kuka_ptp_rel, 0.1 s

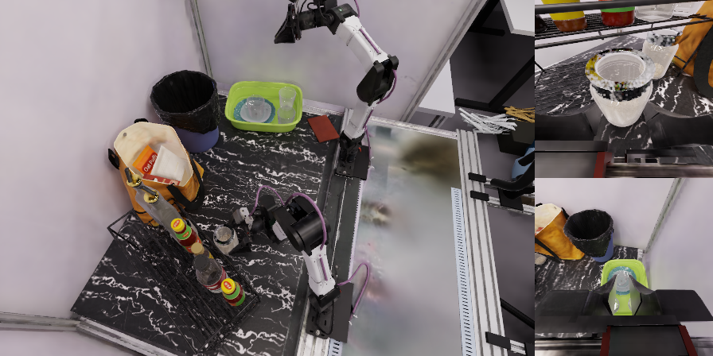R joints -41 89 105 -41 -48 -18, 378 -472 404, 95 18 -27, 18 -98 -1, 23. L joints -41 119 37 62 -81 -18, 362 211 50, 76 65 -5, 65 -76 -3, 79. Camera 142 451 972, 15 -49 -86, -96 -28 0

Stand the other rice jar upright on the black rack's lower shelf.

R: GRIP(23.7)
L: PTP_REL {A1 0.23, A2 0.87, A3 0.05, A4 1.41, A5 0.21, A6 0.50}
L: GRIP(37.6)
